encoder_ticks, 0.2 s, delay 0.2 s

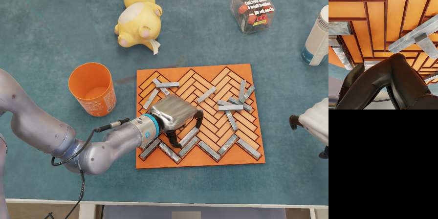R joints 30 -65 -6 -106 -79 55 -33, 302 -259 86, -22 27 -94, 77 64 0, 72, tips -38 85 122, -51 144 130, -52 80 88, -62 79 67, -76 79 55. L joints -68 -96 1 -91 37 50 29, 333 10 23, -36 -42 -83, 76 -65 0, 60, tips 22 87 123, 39 138 134, 41 76 89, 54 80 72, 68 78 57. Camera -3 -3 862, 44 8 -90, 5 -100 -6
2385,1314,1983,840,1151,2672,1677,72,-38,85,122,-51,144,130,-52,80,88,-62,79,67,-76,79,55,1276,955,2058,1016,2474,2613,2382,60,22,87,123,39,138,134,41,76,89,54,80,72,68,78,57

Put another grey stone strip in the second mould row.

2385,1314,1983,840,1151,2672,1677,77,-38,85,122,-51,143,130,-52,80,88,-62,79,67,-76,79,55,1276,954,2058,1016,2474,2613,2382,77,23,84,126,39,142,134,41,76,89,54,80,72,68,78,57
